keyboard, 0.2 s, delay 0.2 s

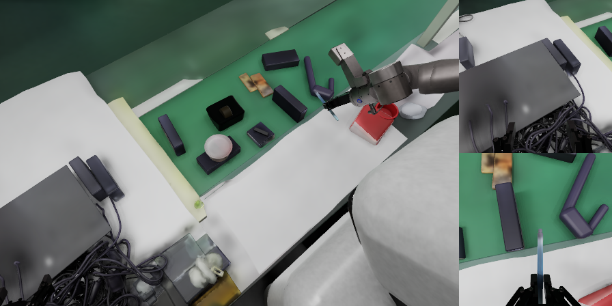R 311 724 551, -22 88 43, 89 1 45, 8. L -377 579 22, -25 60 76, 96 3 28, 70. Camera 841, 0 89 46, 100 0 0

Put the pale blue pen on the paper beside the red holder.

R> d11 f24 s10 e2 x8
